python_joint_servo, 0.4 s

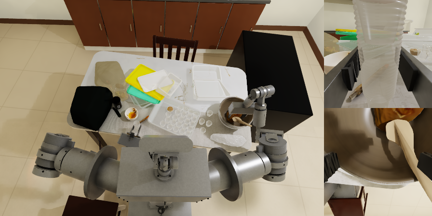R joints 131 -47 -86 -101 37 144 16, 416 -527 171, 0 0 -100, 0 -100 0, 96. L joints 73 66 7 -84 77 88 -115, 360 180 94, 95 -30 6, -30 -95 1, 40. Camera -197 24 1382, 48 -1 -87, 1 -100 2
right.servo_j([2.278, -0.825, -1.507, -1.765, 0.644, 2.508, 0.279])
right.gripper.move(0.096)
left.servo_j([1.280, 1.152, 0.120, -1.460, 1.337, 1.540, -2.000])
left.gripper.move(0.040)

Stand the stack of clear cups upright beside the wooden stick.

left.servo_j([1.281, 1.152, 0.121, -1.456, 1.336, 1.538, -2.007])
left.gripper.move(0.035)
